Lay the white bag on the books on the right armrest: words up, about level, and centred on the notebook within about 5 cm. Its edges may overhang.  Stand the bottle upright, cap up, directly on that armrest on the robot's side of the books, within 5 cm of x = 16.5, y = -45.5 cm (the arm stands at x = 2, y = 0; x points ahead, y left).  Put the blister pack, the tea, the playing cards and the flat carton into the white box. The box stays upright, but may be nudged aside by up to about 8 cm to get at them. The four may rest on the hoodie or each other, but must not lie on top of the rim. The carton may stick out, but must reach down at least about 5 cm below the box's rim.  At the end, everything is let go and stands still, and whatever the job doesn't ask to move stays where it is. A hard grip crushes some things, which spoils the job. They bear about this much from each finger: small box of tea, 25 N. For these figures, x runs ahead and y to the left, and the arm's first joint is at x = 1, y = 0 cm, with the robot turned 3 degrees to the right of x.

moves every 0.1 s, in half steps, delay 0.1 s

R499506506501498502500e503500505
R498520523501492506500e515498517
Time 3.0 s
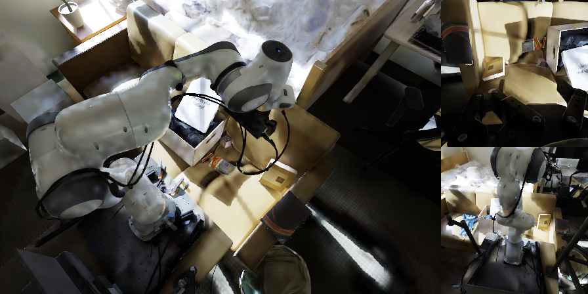C563 R527672355498600508431493572088e423603293

R496544550505484511500e532496537
R494572581510476520500e555496558
R493604610514468527500e578498581
R495632632520462532500e603506601
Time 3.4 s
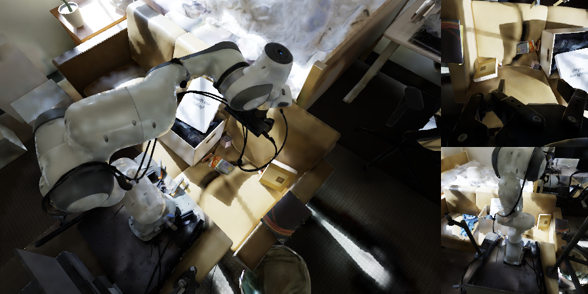C563 R523680364488599511426484565088e428603299

R496656649526458538500e626518615
R490676659536458543500e646534621
R484690668545460545500e660552622
R475700668553464547500e672574617
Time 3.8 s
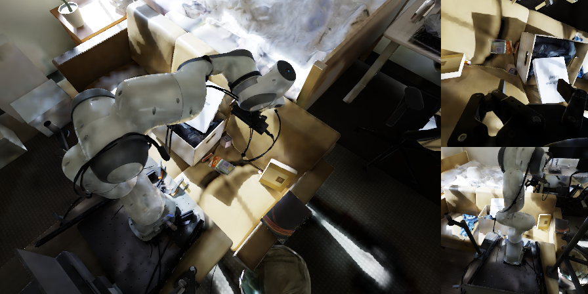C563 R518701383468593519421463548088e441605311

R468702668560470547500e674594606
R460698664566480546500e674612594
R457688658570490544500e666628578
R456674650572500540500e656640561
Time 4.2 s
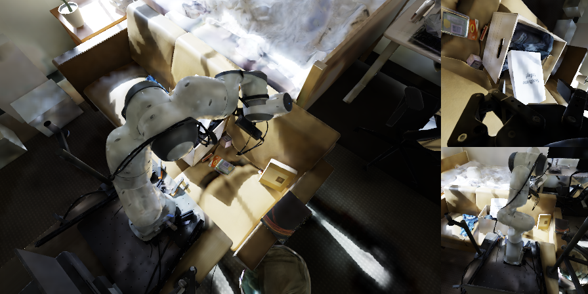C563 R509732407442573536429433522088e464616327

R460656640569510535500e642646546
R466636627566518530500e623646532
R475616615559524527500e606642519
R482594600553528521500e586630510
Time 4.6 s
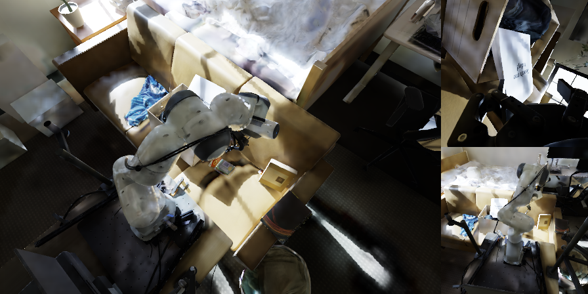C563 R498756426432545558445417500088e483635335

R492574582543528516500e569612502
R501554566534526509500e550590497
R508532547524520504500e534560493
R515512531514514500500e519534493
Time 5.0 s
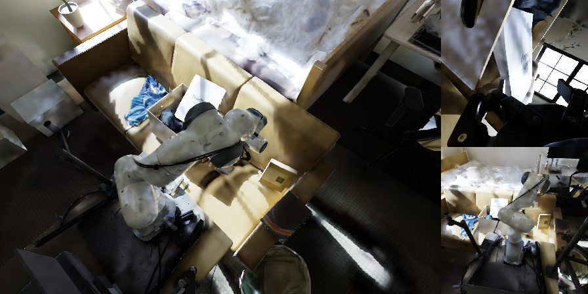C563 R494768436436525573453412489088e493651336

R517500520508508497500
R518494514505506497500
R516494511504504495500
R512496509
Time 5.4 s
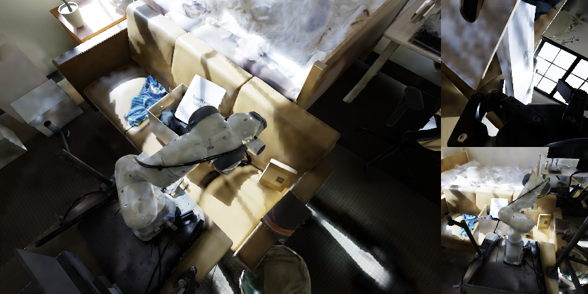C563 R494770439438522575454412487088e494655336

R510498508
R508498505
R504498502
R503500501
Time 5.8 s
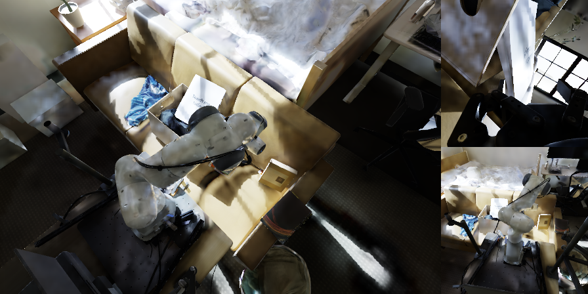C563 R495769440439522576452413486088e495655336

hold
hold
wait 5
R502504518498500501491
R503510536498500501491
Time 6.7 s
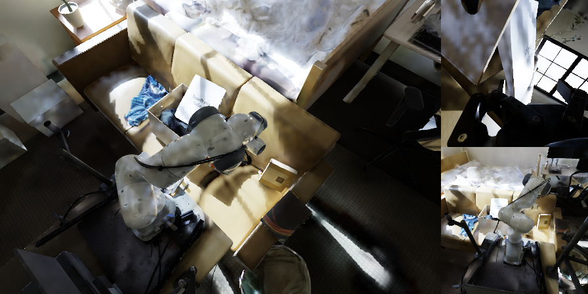C563 R496769440440522577452413486087e495655336

R506518560498500501481
R509526579497500502488
R504530589496500505480
R497532594494500506489
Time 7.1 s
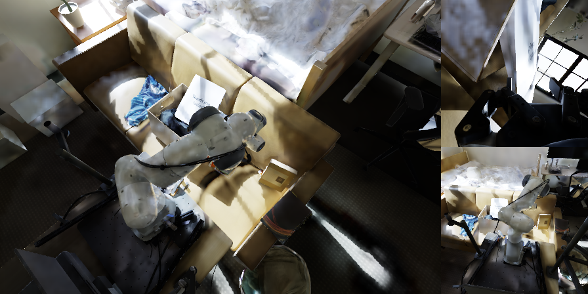C563 R496770446440521577451414486066e495658338

R487532588496500505491
R481530583495500503500
R474528575495500503500
R469526568495500503500
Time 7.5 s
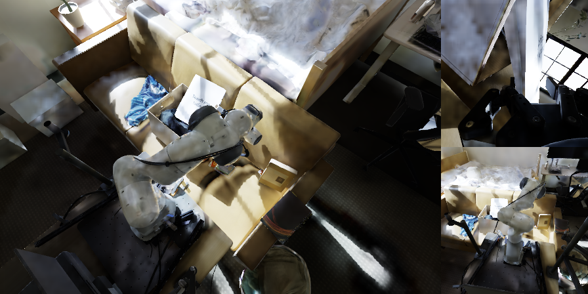C563 R493774459440521577451414486056e493665345

R472520557495500503500
R476518548496500505500
R487512532496500505460
R498510520495500503460
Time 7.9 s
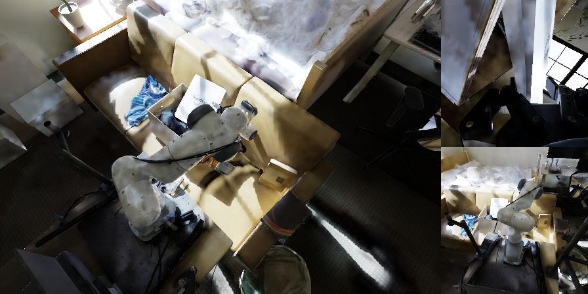C563 R488776466440521577451414486055e492669349

R505506511495500503460
R505504508495500503460
R501504506495500503467
R501504506495500503474
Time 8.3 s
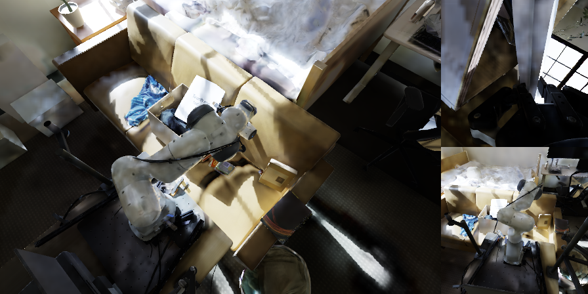C563 R488777467440521577452413486026e491670349

R501506506497500502475
R500506504497500502475
R500506504
R500506504
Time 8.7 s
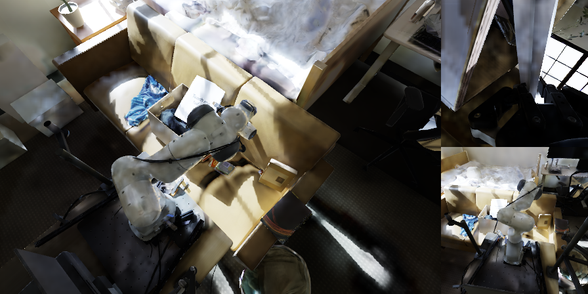C563 R488777467440521577453413487025e491670349

R500506504
R500506504
R498486501500500504490
R496468498503500508490
R490434492508500514490
R486402485513500518490
R485378479518500522478
R482364471518500522481
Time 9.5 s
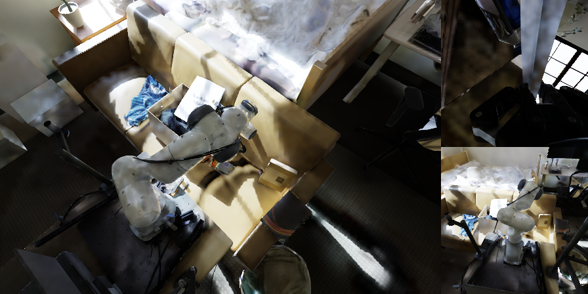C563 R487771468439514578458411483018e492668348

R480368463515500521484
R475378459514498519486
R473402460511498517487
R473420465508498514487
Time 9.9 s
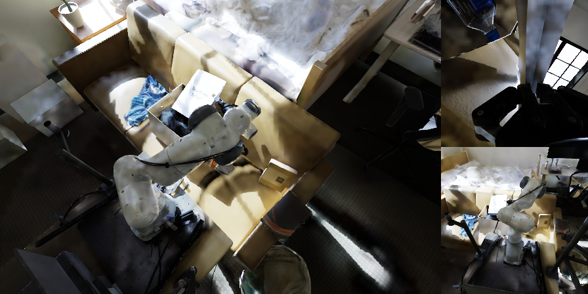C563 R487755466439502579466409476014e494663343

R477444470505498511487
R480460475503498508490
R484470477
R486474478
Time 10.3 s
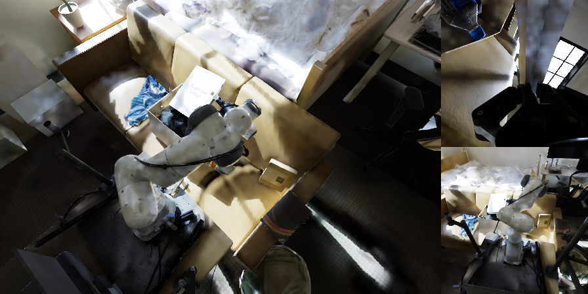C563 R485750465439498579469409474013e494659341

R487474480
R488472481
R491476482
R494482487
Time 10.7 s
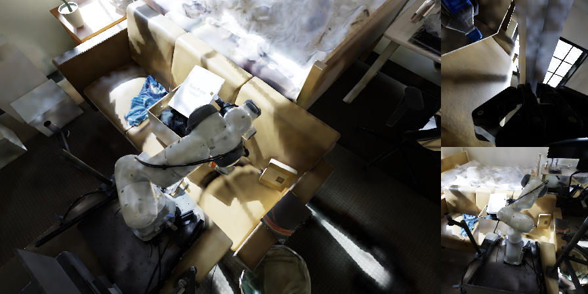C563 R484748463438496579471408473013e494658340

R496490493
R496498498
R498502501
R500504504
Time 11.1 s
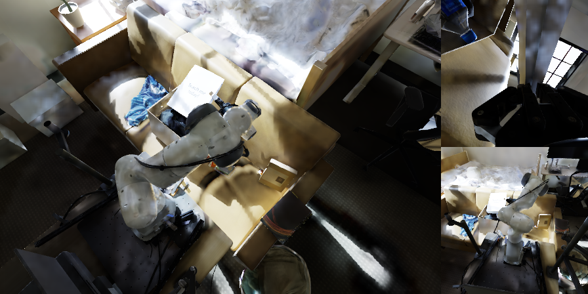C563 R484746462438497579471408473013e493656339

R502504503
R503504505
R503504505
R506500487499492498490
R508496471497486495490
R515486434490470492490
R522476399485456488490
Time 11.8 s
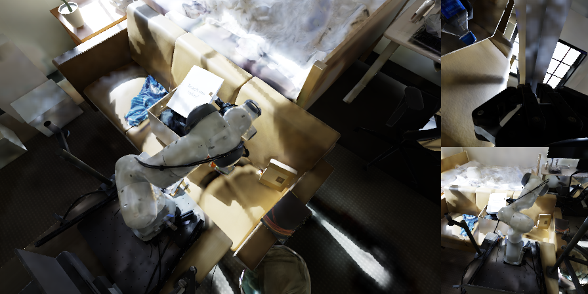C563 R483746459435497576472408472013e493654338

R532464362479440485490
R537456340475432483490
R539454328471426480490
R538456326470424478490
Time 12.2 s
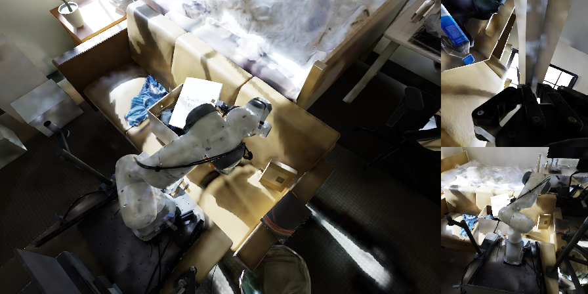C563 R487740440417506555474408471014e493651335

R537462329470422478490
R538468330470422478490
R548480334472422477490
R554488337473420479490
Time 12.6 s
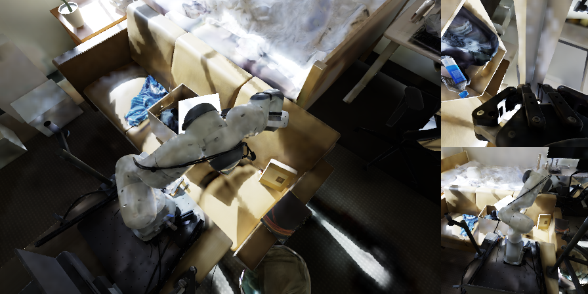C563 R492732410403520513477406473014e492648334

R562496342474420481490
R569506346475420483490
R580522352480418487490
R588530354481418488490
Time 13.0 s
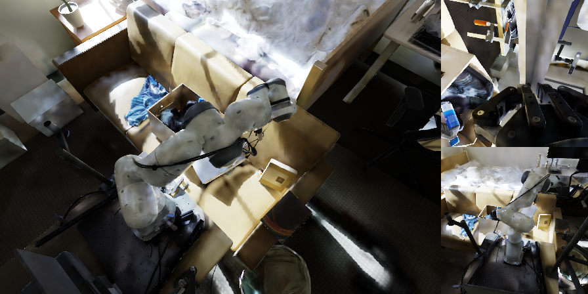C563 R499728387407527476478405477014e492649336

R596540358483418492490
R602544361482418494490
R608548363483418496490
R611550365483418499490
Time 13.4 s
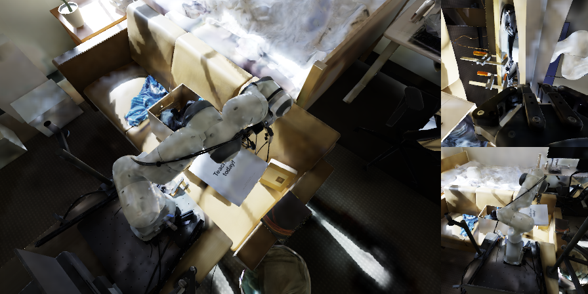C563 R511733364426528438483404478014e491654342

R611552365483418499490
R613558364484418501490
R611558360484416501490
R612552358485414502490
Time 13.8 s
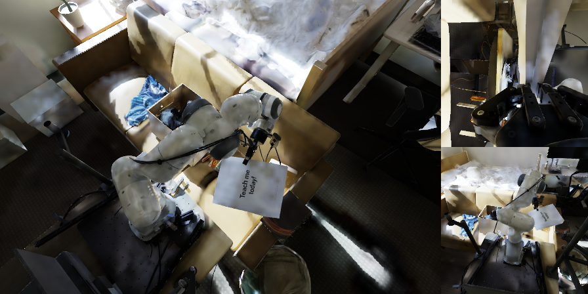C563 R530742342461521410490402482014e490655344

R607544361485416502490
R602534364485418502490
R589532379488424503490
R579532392489432505490
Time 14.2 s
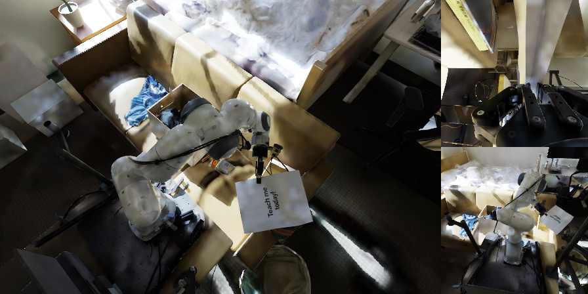C563 R544750324494513401494401488014e489652343

R559544421494446506490
R544558446496460505490
R528562473499474503490
R521562492502484499490
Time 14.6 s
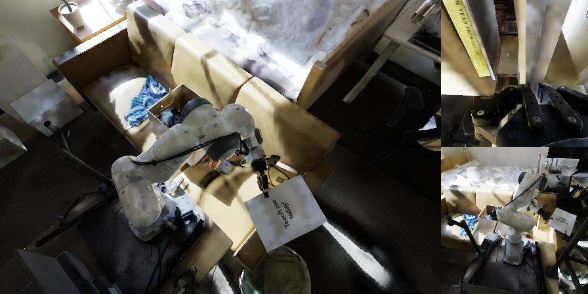C563 R552758311518508402499400492014e490650341

R518564503502488499490
R519564507502490499490
R522560510501492497490
R525558510501494497490
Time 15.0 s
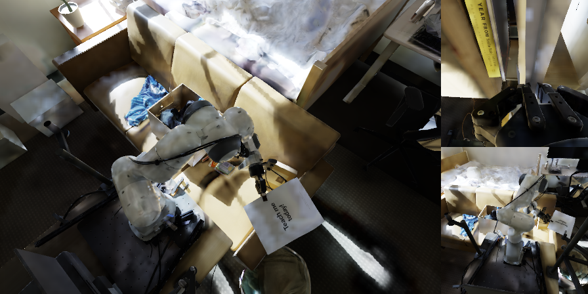C563 R551764310520508402500400492014e491653341

R526544512501494497490
R526532512501494497490
R526522512501492497490
R525514510501492497490
